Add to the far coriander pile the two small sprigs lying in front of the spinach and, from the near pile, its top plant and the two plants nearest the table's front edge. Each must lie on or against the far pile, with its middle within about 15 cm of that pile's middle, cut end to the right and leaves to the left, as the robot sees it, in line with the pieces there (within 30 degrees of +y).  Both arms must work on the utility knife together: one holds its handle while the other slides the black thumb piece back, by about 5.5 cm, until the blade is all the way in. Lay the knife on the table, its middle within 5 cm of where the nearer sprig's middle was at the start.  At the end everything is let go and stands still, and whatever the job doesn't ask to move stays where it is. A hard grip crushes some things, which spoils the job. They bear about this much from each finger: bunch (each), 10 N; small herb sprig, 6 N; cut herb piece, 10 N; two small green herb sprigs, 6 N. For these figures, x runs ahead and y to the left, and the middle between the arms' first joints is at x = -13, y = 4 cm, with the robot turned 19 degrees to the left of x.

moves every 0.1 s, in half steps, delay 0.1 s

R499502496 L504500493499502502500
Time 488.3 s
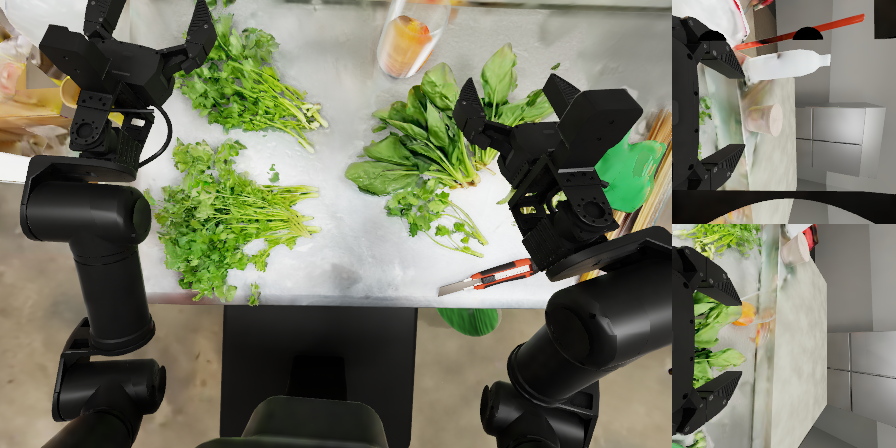C593 R562634300494556582600501506108e571629178 L445637333520525595598499480108e424634187

R501502494498498499500 L507502486497506505500
R501504485493494497500 L516504470493514512500e440488489
R502502481491494496500e531492511 L523506456490518517500e421482487
R507502476490492494500e536490514 L528504444489522523500
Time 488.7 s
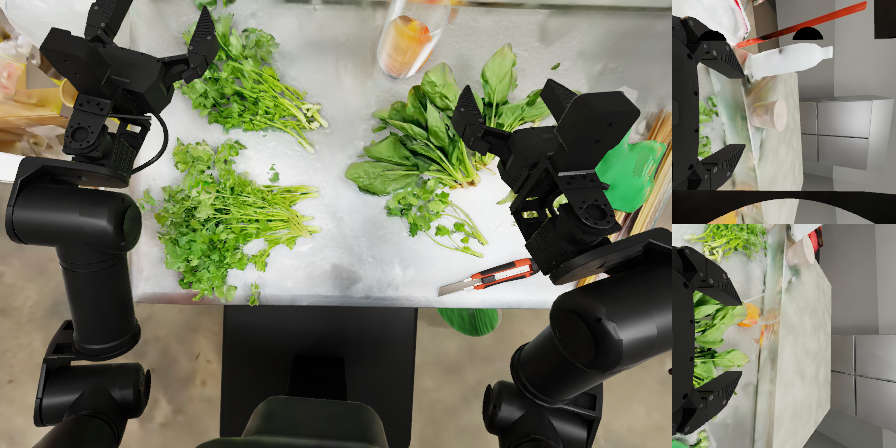C593 R561635297492560580600500510108e574628178 L448638328525531592596505472108e417632186

R514508470488490491500 L535506439487526524500
R508508463484488491500 L537504436487528524500
R512510462481488490500e600454514 L535504437487526524500
R517512459481486488500e597448510 L534504435487526524500
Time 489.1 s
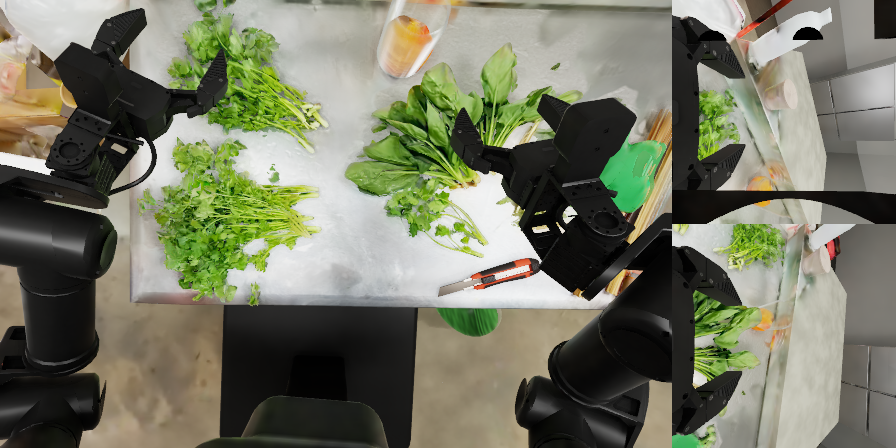C593 R561638289489569572598497519108e586623181 L454640315534546582587517454108e404627186

R517512457481486488500 L536504434487528522500
R511512458481486490500 L536504434487528522500
R507514461481486490500e571444506 L535504437487526524500
R509514461483486490500e579432502 L537502436487528524500
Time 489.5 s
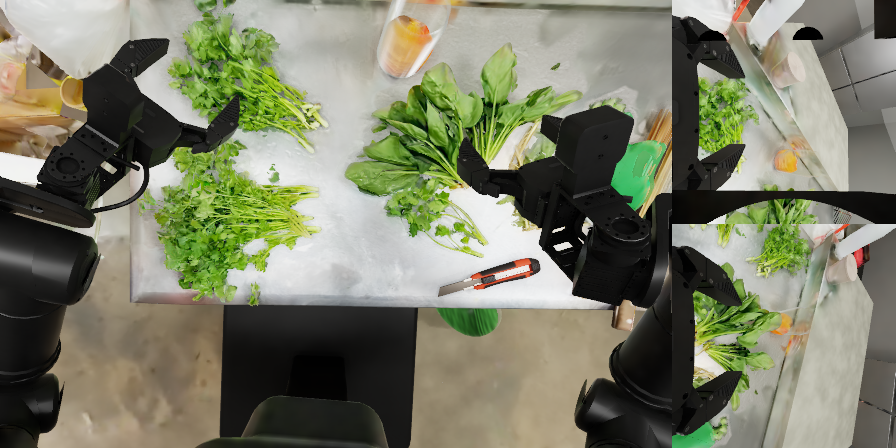C593 R562640280487579560595494530108e601614183 L460642301540560569574524437108e394621190

R509516457481486490500 L537502436487528524500
R506516454481486490500 L533502439487528524500
R507514457481486490500 L537502436487528524500
R507512457481486490500e558414513 L535502437487526524500
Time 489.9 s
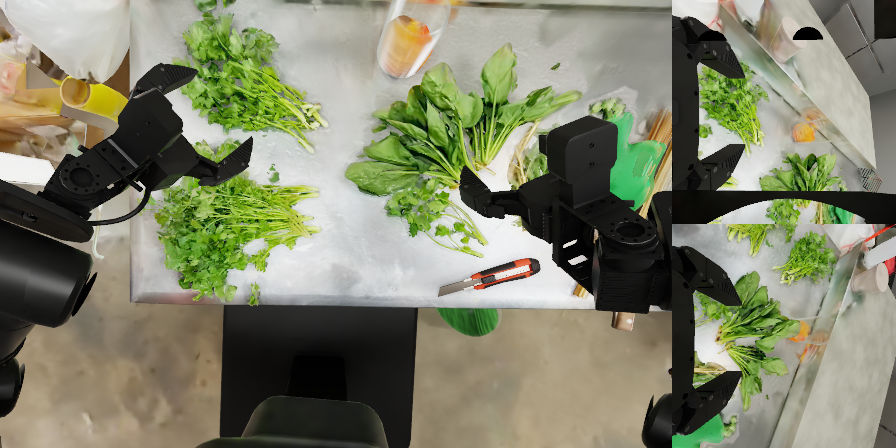C593 R563643270486587547591492541108e613601185 L467643288540574554555528421108e387614201

R507512459481486488500e557408514 L537504436487528524500
R510514457483484488500 L533502439489528523500
R507514457483486490500 L531502439487528524500
R505512458481486490500e524436523 L528502442487526525500
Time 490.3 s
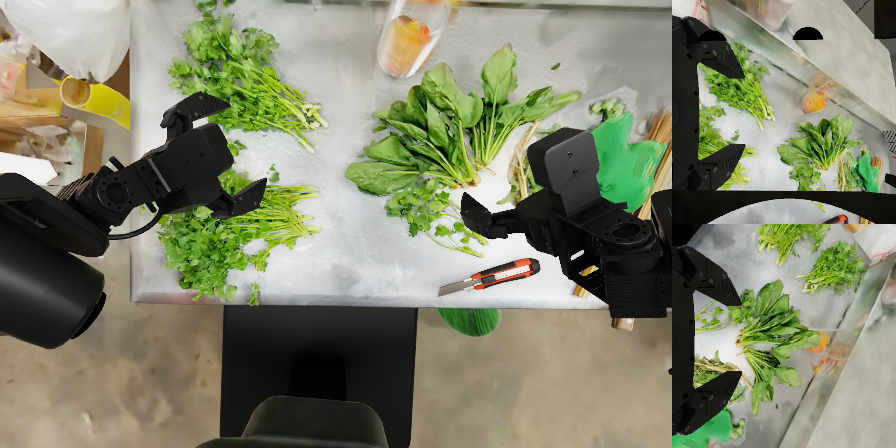C593 R564646261488593534586492551108e621587188 L475645274538584538534525410108e386604216

R507512459481486490500e520436526 L521500442486526530500e508368632
R511516460483486490500 L523500431485530534500e529364635
R509522459481486490500 L520500428484532537500e552370630
R507532459481486490460 L521506430484532537500e572388617
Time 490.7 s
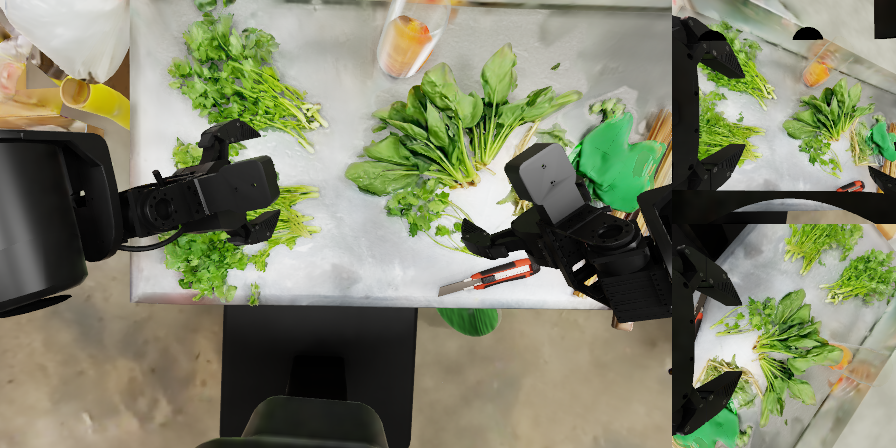C593 R565650252492598519580494560108e623580192 L481646261530593523514520403108e389588234

R508538463482486492460e497494521 L519512440487530534500e583414594
R503524477489492496462e503484512 L511510475496516517500
R511526485492492494477 L511522477495512513460
R509542477490490494493 L519536459490518519460e564480537
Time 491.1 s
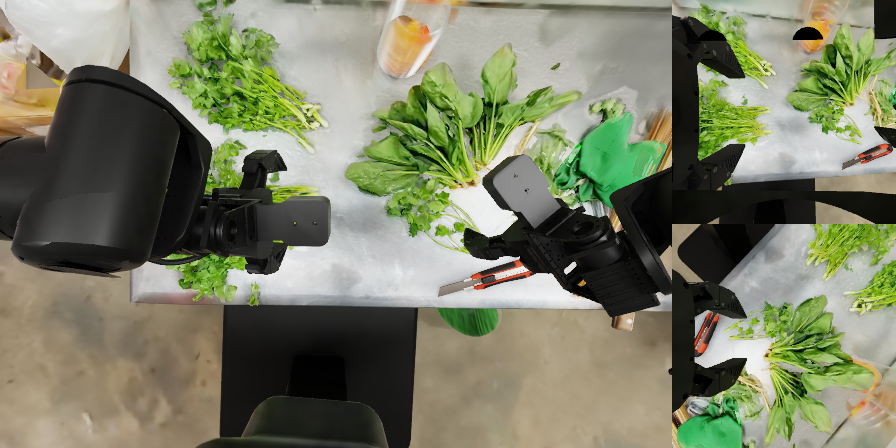C593 R567656246496599510575496567067e622580196 L484649252517598513496514401104e402575249

R503542477489492496500 L519534459490516517462e559472534
R504534483491496498500e500496508 L512538471493512514477
R506530488493496497500e504488507 L512544473493512512493
R508524492497496497500 L511542469492512510500e547492516
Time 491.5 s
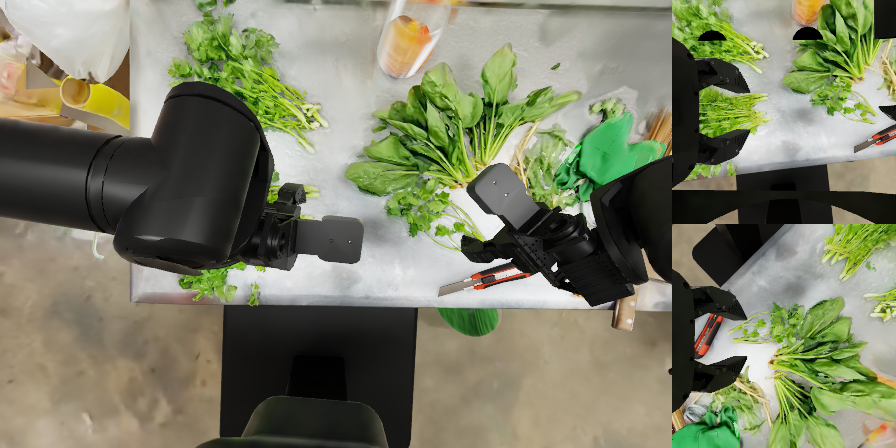C593 R568664243498600503571499570066e621582197 L489657244508600506484507402066e413573254

R504520493498496499500 L509534475494510510500e539478516
R501514494 L502522489500506508500
R499512496498498499500e502484510 L504518491499504504500
R501512496e505480511 L504518491497504503500e520478508
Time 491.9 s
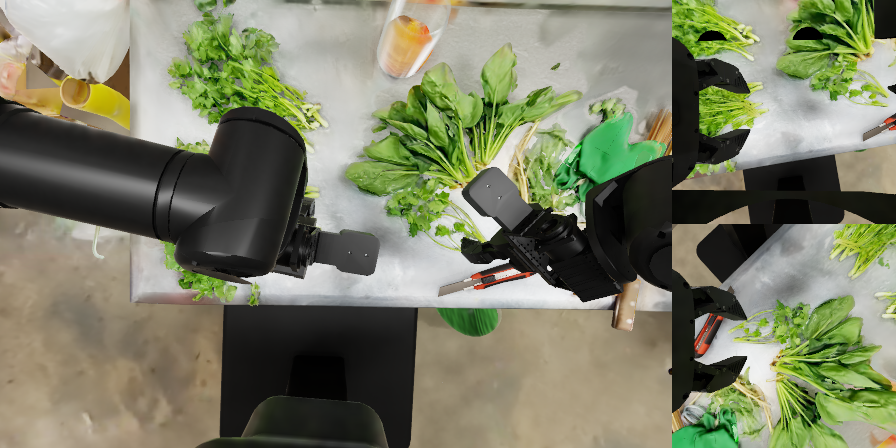C593 R568668241499600501570500571066e621582197 L490662241504600503478504402066e420571257

R506508499 L504518491e521468510
R502506500 L500514498501502504500
R501506498498500500500 L499514496499502504500
R501508496 L503514495499504504500
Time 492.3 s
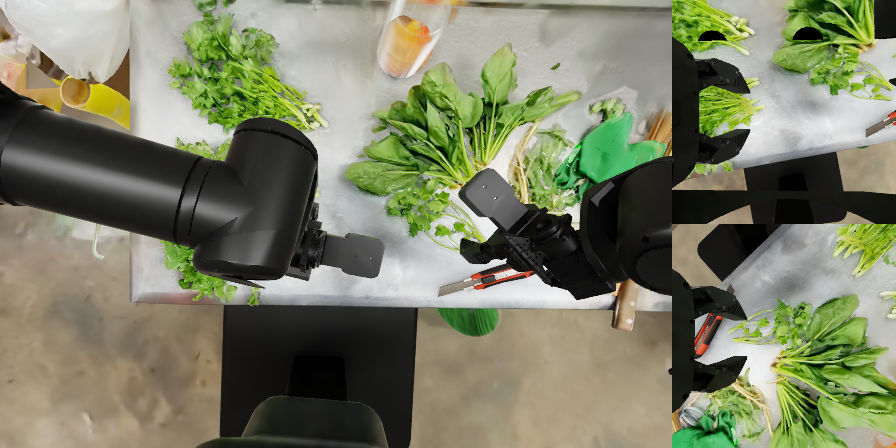C593 R569669241499600501570500571066e622579199 L491665239502600501476502403066e424568258

R501510498498498499500e502486510 L503514493e524470507
R500508498e503482512 L501510494499502502500e520460508
R505500503 L493504504
R503498503 L497502505
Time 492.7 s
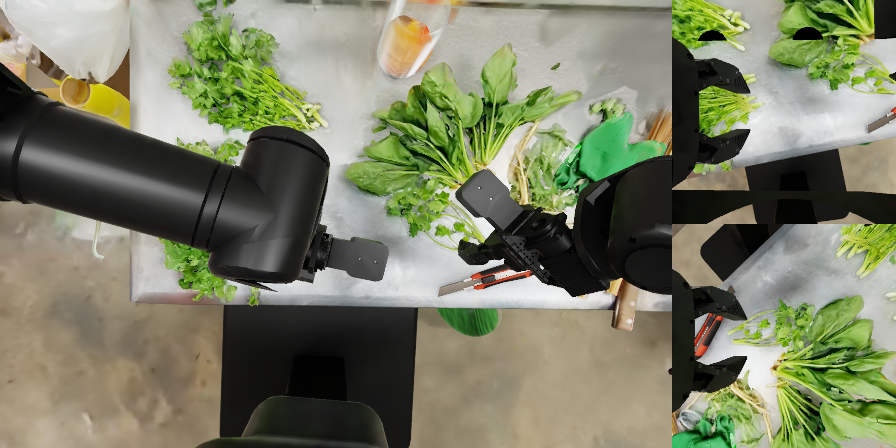C593 R569670241500600500569500572066e622578200 L491667238500600500475500403066e427565259

hold
hold
hold
L502512500500500500465
L501522498500500500465
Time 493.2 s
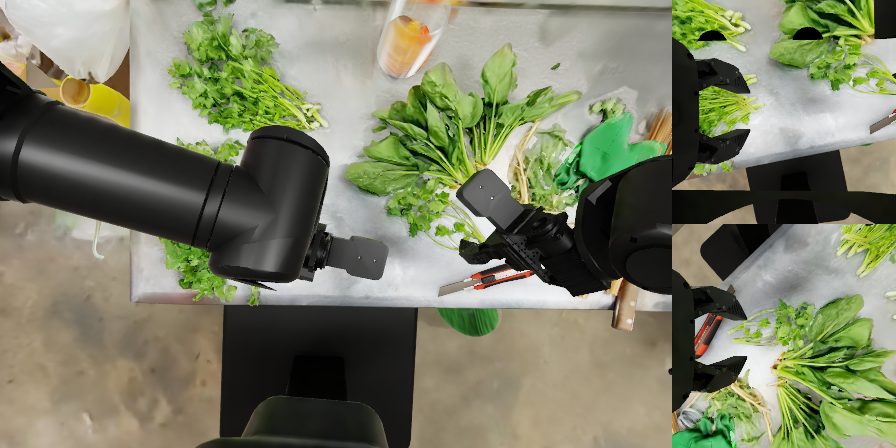C593 R569670241500600500569500572066e622578200 L492668238500600501475501403057e427565259

L499542494498500500473
L501554496498500500490e512524499
L498552492e512522499
L497544495
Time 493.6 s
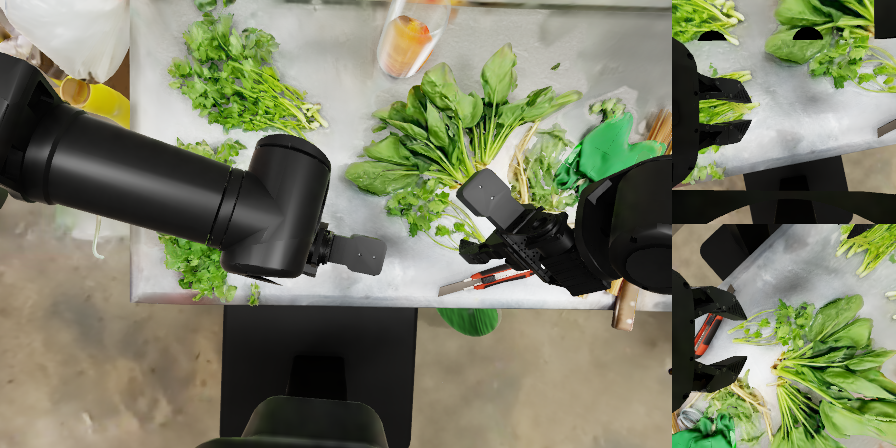C593 R569670241500600500569500572066e622578200 L492677238501600501475501403031e429569259

L497536495
L497530495
L497516497500500500476
L499504496500500500476
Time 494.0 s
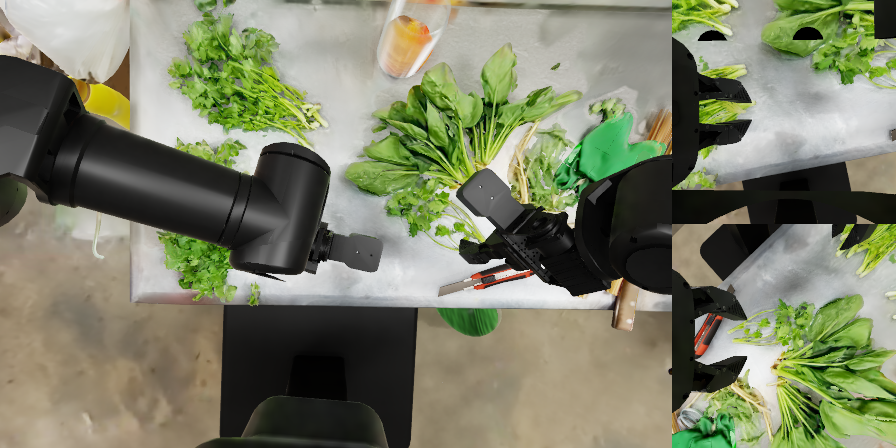C593 R569670241500600500569500572066e622578200 L492683238500600500475500403024e430572258

L500500498500500500483
hold
hold
hold
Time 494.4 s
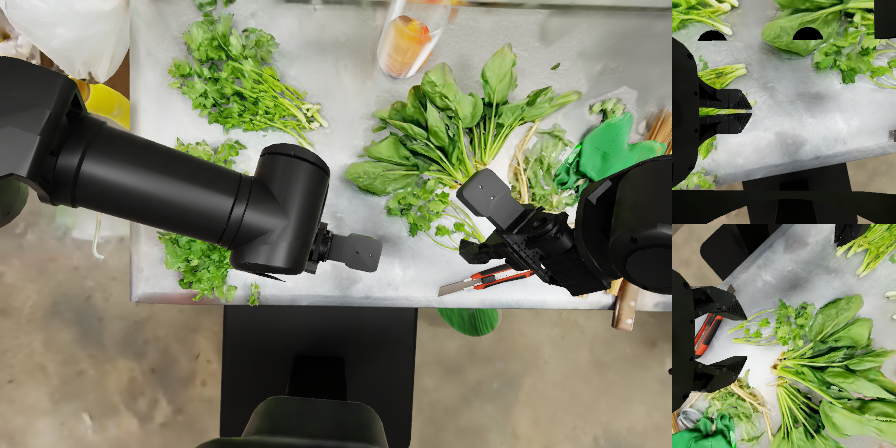C593 R569670241500600500569500572066e622578200 L492683238500600501475501403006e430572258

hold
L500500498498500500506
hold
hold
hold
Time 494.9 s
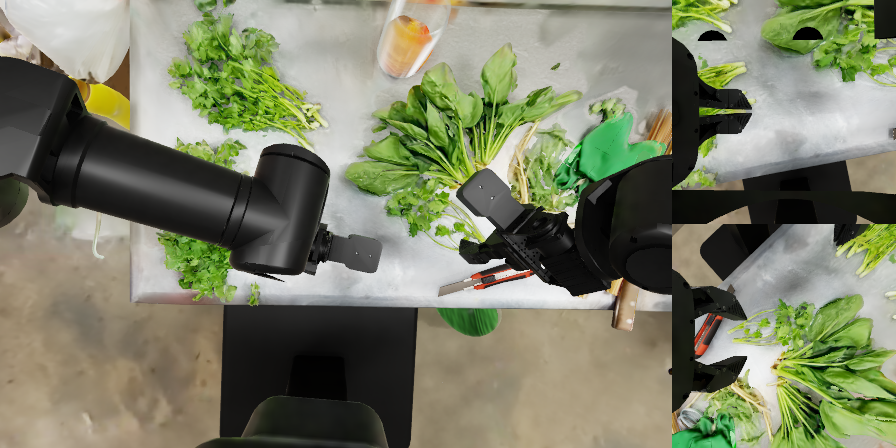C593 R569670241500600500569500572066e622578200 L492683237500600500475500403006e430572258

L501494504
L500486502
L502472500
L500462500500500502500
L501452504503500503500
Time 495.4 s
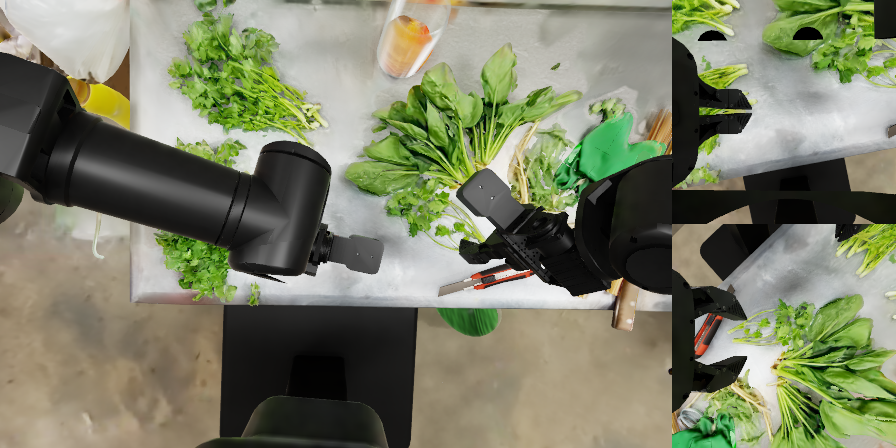C593 R569670241500600500569500572066e622578200 L491678237499600500475499403006e430569259

L501444504503500505500
L502436501504500509500
L503430503505502511500
L506440509504502509500
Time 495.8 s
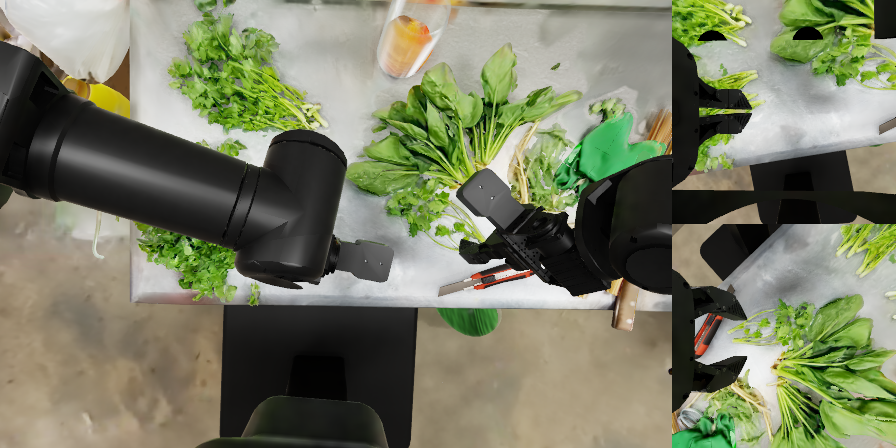C593 R569670241500600500569500572066e622578200 L491666236492600501475499403006e434562259

L504450509504500507500e531436499
L501466506e522444497
L498478509503500503500
L496490501
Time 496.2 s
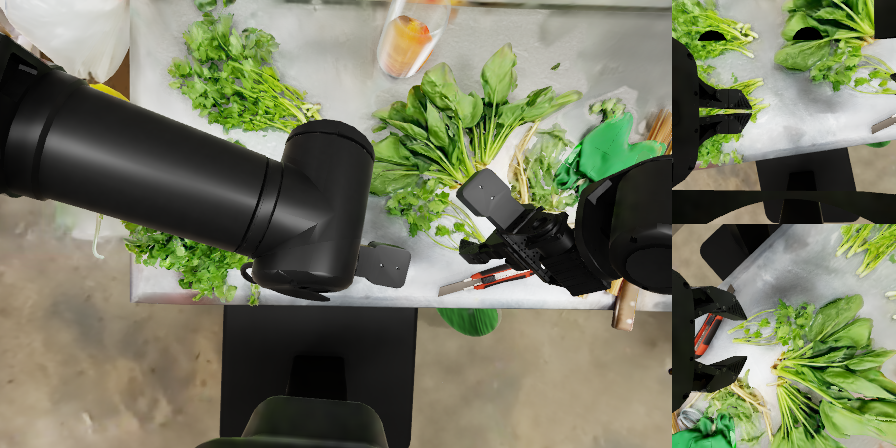C593 R569670241500600500569500572066e622578200 L492659238489599503475500403006e439553259

hold
hold
hold
R502510500500500500466 L494498510
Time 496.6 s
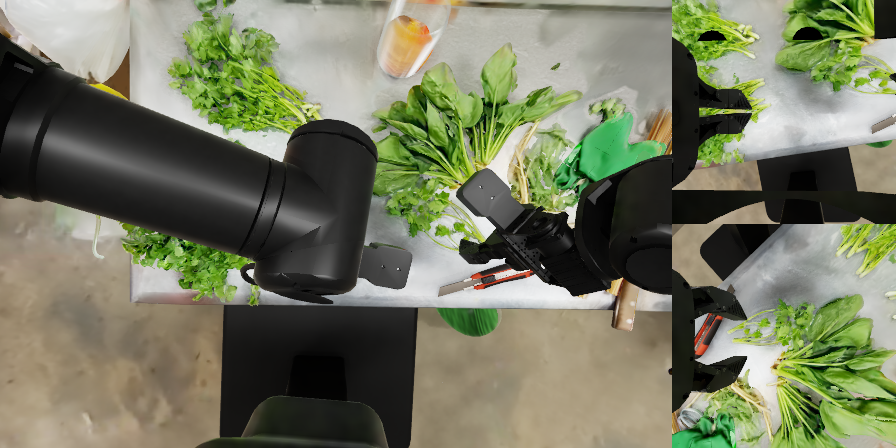C593 R569670241500600500569500572066e622578199 L492658238489599503475500403006e439551259

R503522497500500500466 L492496518502500500500
R504540493500500500474 L491492541506500499500
R506554490498500500490 L489488558506500499500e479476497
R504548489 L495488567508500498500e481472496
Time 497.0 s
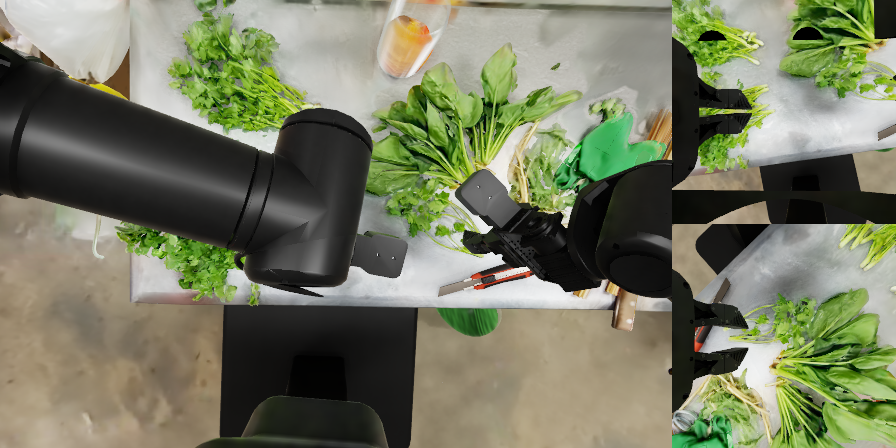C593 R570676242500600501569499572033e622579199 L490657244489599505475502403006e437551259

R500534492 L496490573508500498500
R499528494e499498506 L496492571506498499500
R499524494e499496506 L505494573508498498500
R504518499 L512496571508500498500e507480496
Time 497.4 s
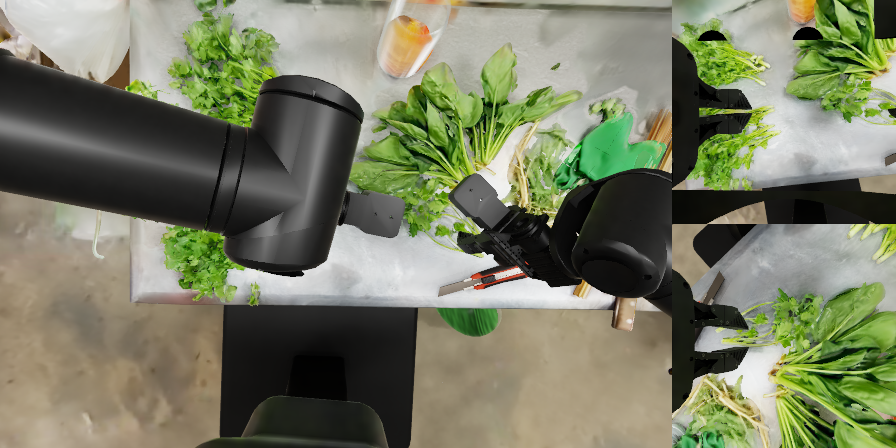C593 R570684240500600500569500572032e621581199 L490655260490599511475509404006e434547258

R502516500 L516498570506500499500e512482497
R500510498 L509498549
R499506496500500500482 L515500546504498499500
R498502499500500500482 L524502558506500499500
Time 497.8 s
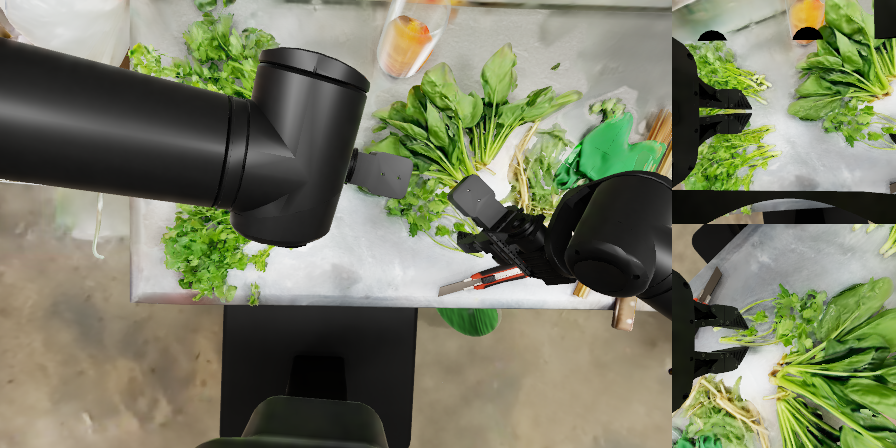C593 R571685241500600500569500572030e621581199 L493655270491599514475511404006e436545258

R499502496500500500486 L528500569506500499500
R499502496500500500494 L519500547
L517502547504498499500e509518502
Re500490508 L524502558506500499500e511526504
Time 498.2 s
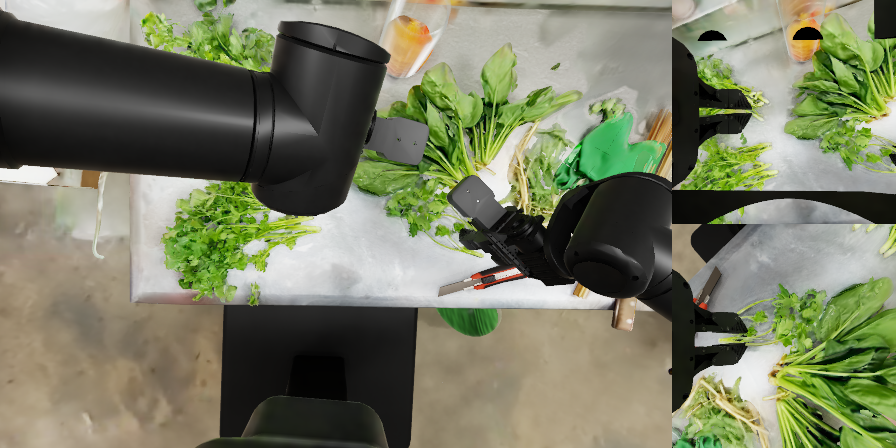C593 R571686240500600501569500572016e621581199 L497655284491598518474516405006e441545258

Re500490510 L530504561503500497500
L524502540
L516512543504498499500
L523524554506500499500e519542504
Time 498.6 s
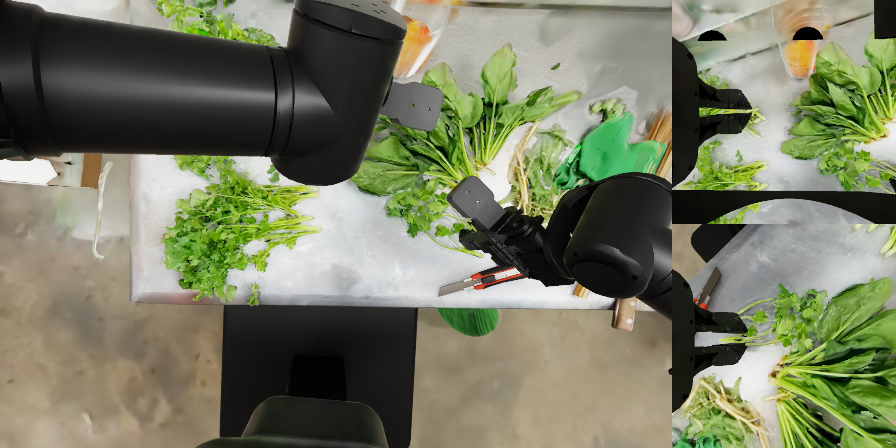C593 R571686240500600501569500572016e621580200 L503656294493597521475519405006e444549258

L516522542e511542504
R499494502 L511536520
R500488502 L515548519
R500474502 L505562511
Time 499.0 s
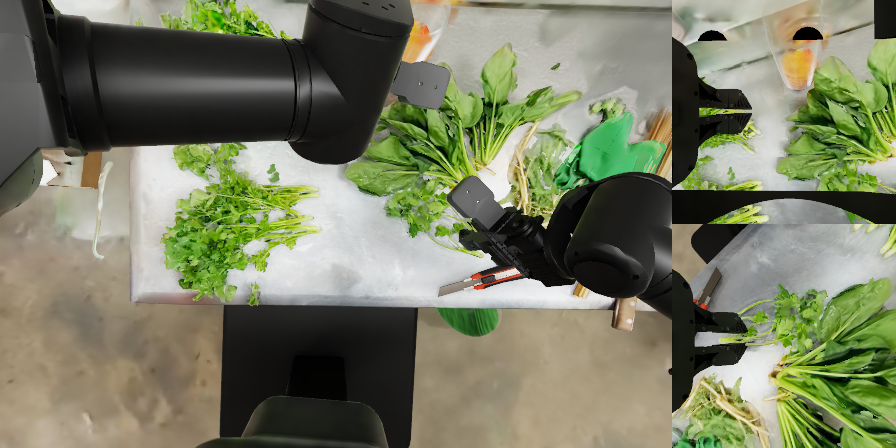C593 R571685240500600500570500572016e621579200 L506661301493597523475521405006e447556259

R500464502 L499566502e502566500
R499456504 L498566499e497570497
R501452504502498501500 L502568489
R501468506 L501540496
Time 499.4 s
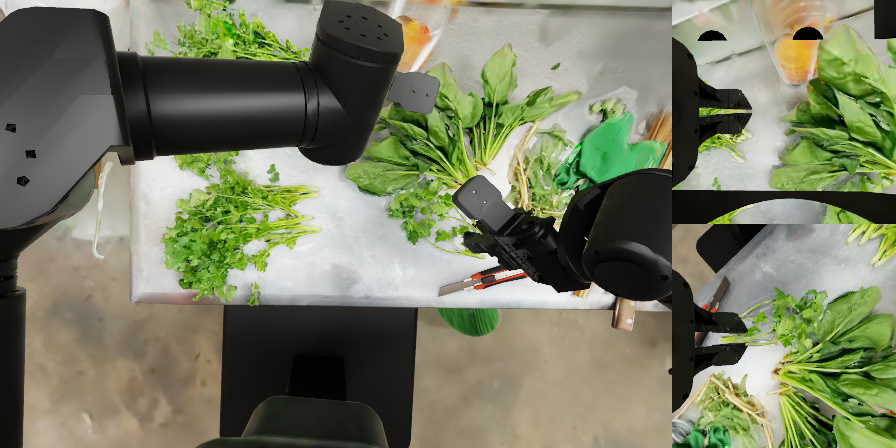C593 R570678240499600500569500572016e622576199 L506674302493597523475521405006e449567258

R501470504502500501500 L501528498
R500464500503500503500 L502526501
R501462506 L500530498e495538495
R501474504 L500520498e491534496
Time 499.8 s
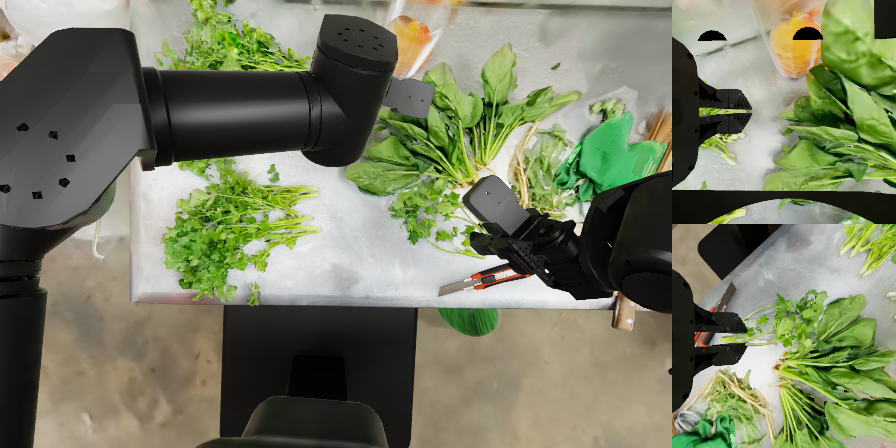C593 R571671240498600502569500572016e624572197 L506680303493597523474521406006e450572257

R501480504 L500512492
R500480502502500501500e505478497
R500482502e505478495
R502484501
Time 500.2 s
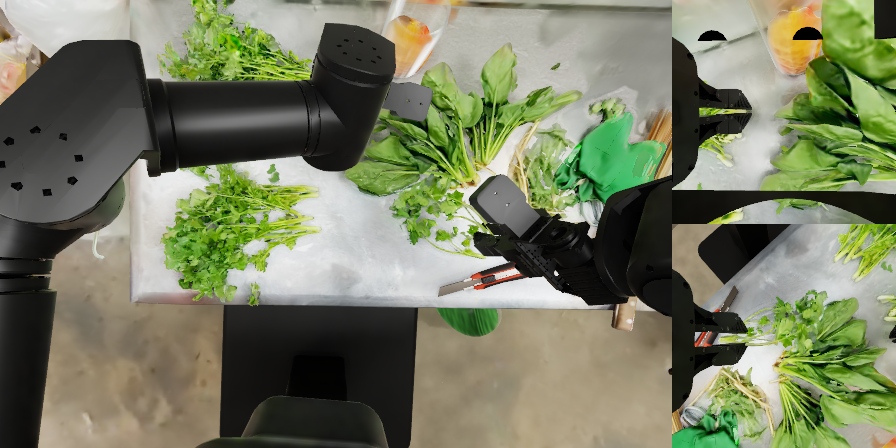C593 R571667240497600503569500572016e625570197 L506682302493597523475520405006e449576257

R499486502 Le489516498
R500486502 Le489518498
R500484502502500501500 L502504491
R500490502
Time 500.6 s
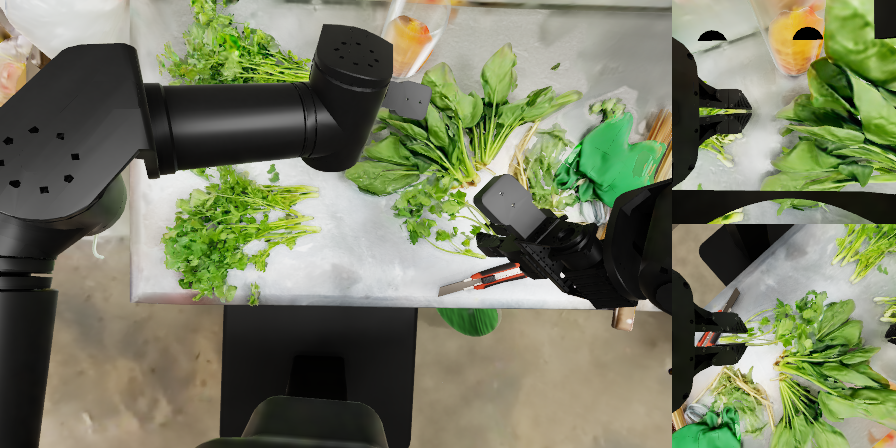C593 R571664240496600503569500572015e625568196 L506682302493597522475520405006e448577256

R500496502
hold
hold
hold
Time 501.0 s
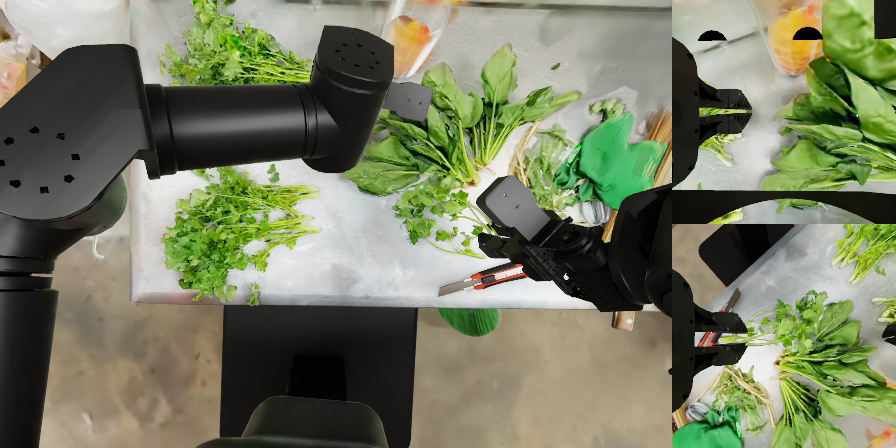C593 R571663240496600504569500572015e626567195 L506682302493597523475520405006e448577256

hold
hold
hold
hold
L498500500502500500523
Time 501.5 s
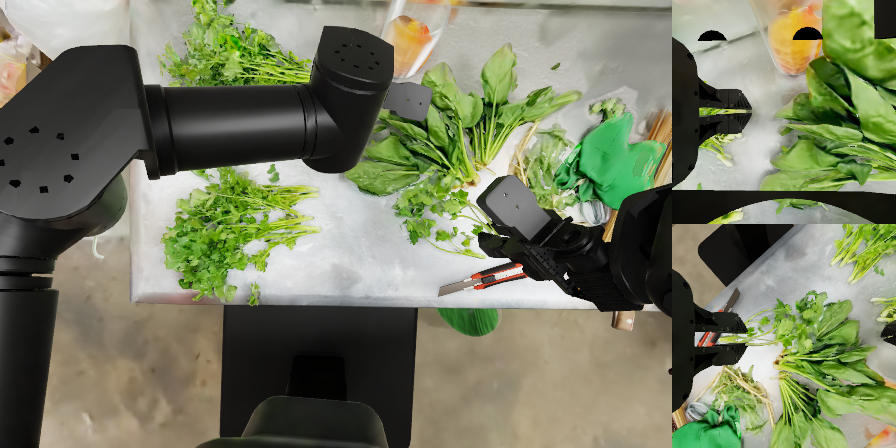C593 R571663240496600504569500572015e626567195 L506682302493597522475520405006e448578256

L498500500502500500523
L500500502500500500518
L502500501500500500507
hold
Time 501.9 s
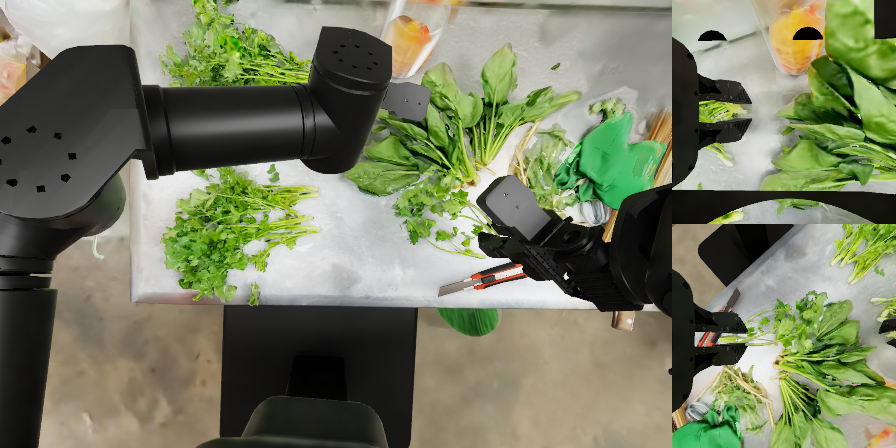C593 R571663240496600504569500572015e626567195 L506682302493597523475520405027e448578256

hold
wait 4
L500488498
L501476498
L503452497
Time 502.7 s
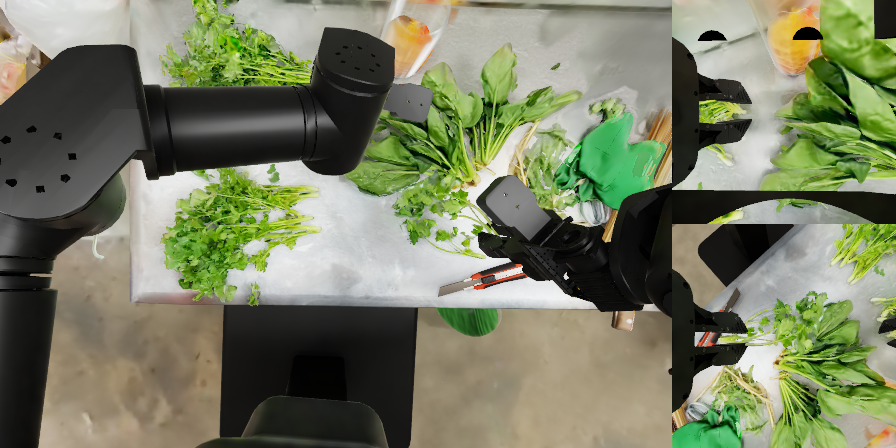C593 R571663240496600504569500572015e626567195 L506680302493597523474521406028e448576257

L505434495
L505448497e485482506
L497452486500496498537e477488505
L487448468497494497537
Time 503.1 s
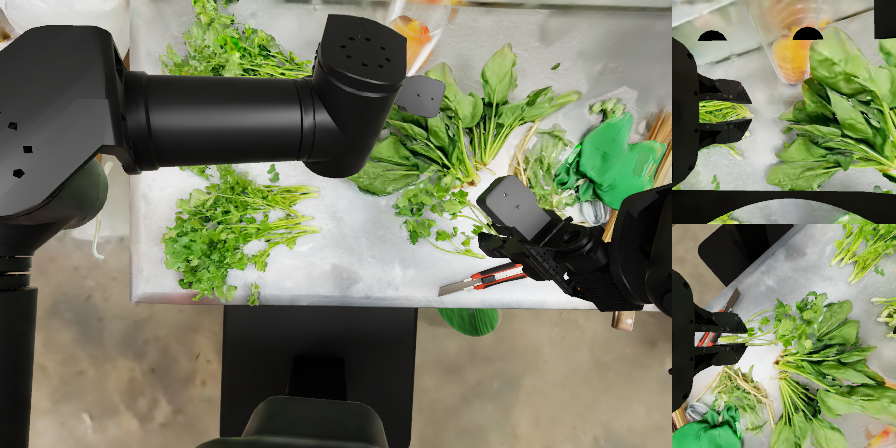C593 R571663240496600504569500572015e626567195 L506670300493597523476520405037e445572258

L494458481498496499527
L483478471497494497510
L466490448495488497500
L465492446493488497500
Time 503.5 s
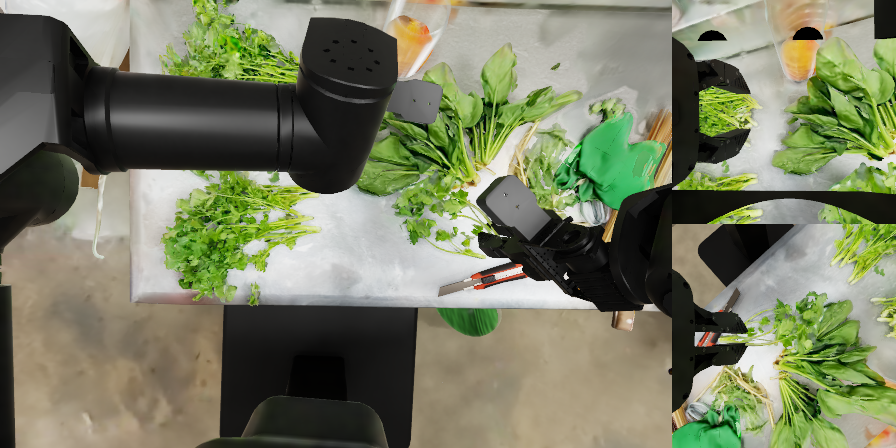C593 R571663240496600504569500572015e626567196 L501664293493598521482519404064e439571258

R495496503 L469494446493490496500
R489494507 L463496445493488496500
R488492509 L459500440493486496500
R481486515502500501500 L461498437492486494500
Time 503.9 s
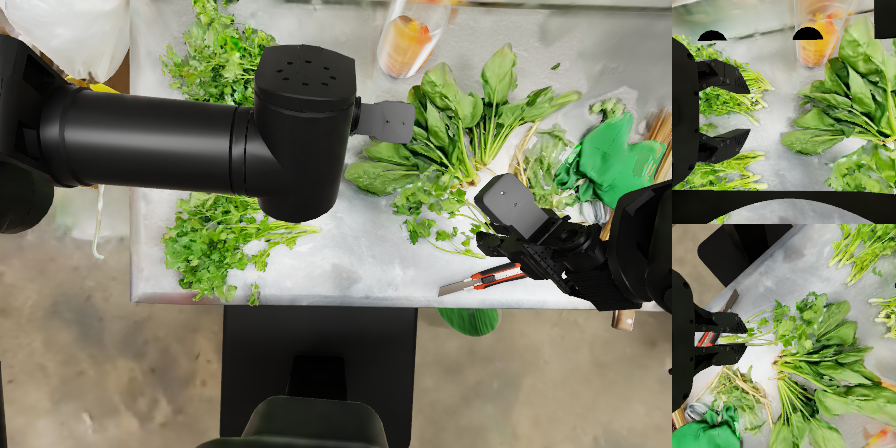C593 R569662241496600504569500572015e625567197 L494664280494599515490514402064e429574258

R470480523e492498527 L455492449495484495500
R467478526504500501500 L457492455495484497500
R456480533506502501500 L458494452495486497500
R442482534506502501500 L456494451495486495500
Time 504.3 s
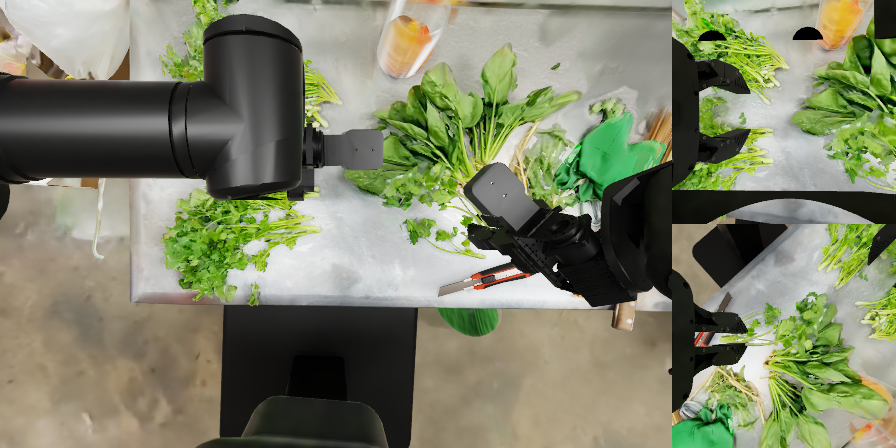C593 R563658245496600506570498572015e623568202 L486663270495599511500511401064e422572257

R436484533 L456498444493486496500
R436490533504500501500 L458500444493486497500e447484485
R434496534505500503500 L461500447495486497500e448468487
R431500528505500503500 L452498454496488499500
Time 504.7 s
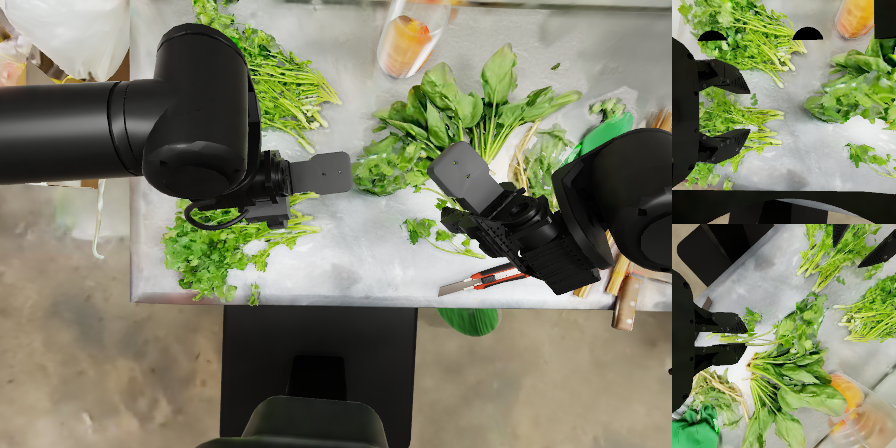C593 R549656253495599510571496571015e617572214 L477663257497600506512506401064e410572253

R454500521 L467500464496492499500
R453500517 L473508465497492497500
R442500526502502500500 L468516458495492497500e459482481
R431500530504500501500 L459520448493490497500e456482479
